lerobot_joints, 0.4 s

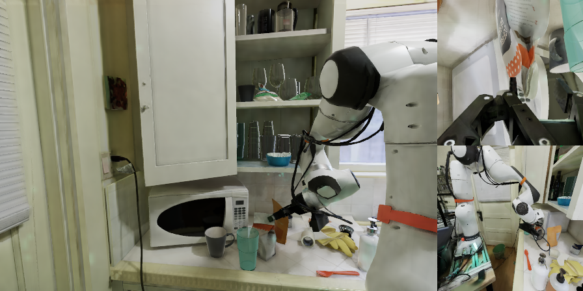R joints -1 5 -31 -140 93 135 -125, 527 -198 177, 73 32 -60, -31 94 13, 48. Camera -83 414 569, 86 -50 -10, -50 -86 -2
{"j1.pos": -1.5, "j2.pos": 4.8, "j3.pos": -31.2, "j4.pos": -139.6, "j5.pos": 93.0, "j6.pos": 135.4, "j7.pos": -124.7, "grip.pos": 54}

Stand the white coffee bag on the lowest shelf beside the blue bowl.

{"j1.pos": -0.3, "j2.pos": 10.6, "j3.pos": -30.0, "j4.pos": -136.0, "j5.pos": 99.0, "j6.pos": 135.0, "j7.pos": -127.4, "grip.pos": 50}
